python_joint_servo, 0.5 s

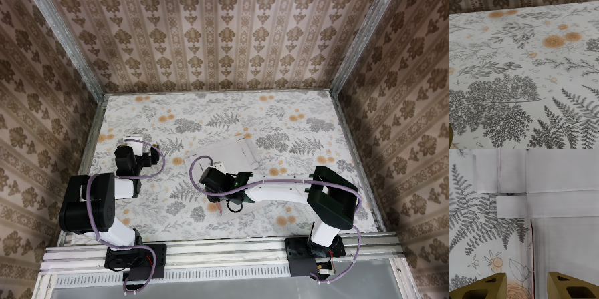R joints 64 99 59 -23 13 43, 207 34 64, 39 30 -87, 33 -93 -17, 24. L joints 3 91 23 45 2 5, 393 321 85, 91 2 -41, -1 -100 -6, 93. Camera -146 25 935, 52 -3 -86, -5 -100 1
right.servo_j([1.119, 1.726, 1.028, -0.400, 0.223, 0.758])
right.gripper.move(0.024)
left.servo_j([0.053, 1.591, 0.394, 0.787, 0.031, 0.086])
left.gripper.move(0.093)

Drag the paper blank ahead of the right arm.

right.servo_j([1.093, 1.829, 1.032, -0.310, 0.210, 0.733])
